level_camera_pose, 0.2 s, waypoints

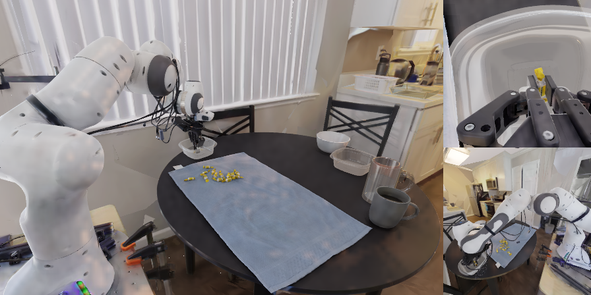R -125 508 1118, 0 100 4, -56 -4 83, 15. Camera 528, 0 40 91, 100 0 0
R469627530500600504444496583015

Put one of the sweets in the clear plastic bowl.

R469627529500600504444496583000
